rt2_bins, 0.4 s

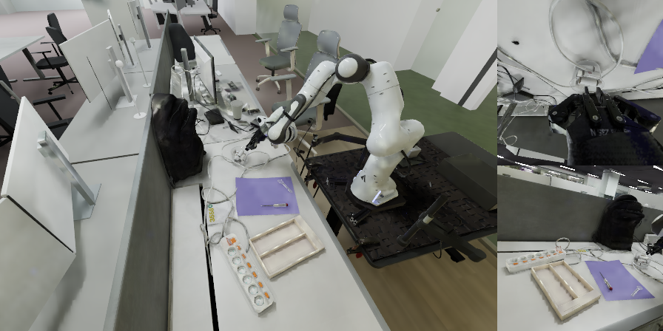R 497 -455 120, 54 -27 -80, 42 91 -2, 25. Camera 746 550 931, -18 -71 -68, -97 25 -1

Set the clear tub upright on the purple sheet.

0 134 93 128 122 113 123 183
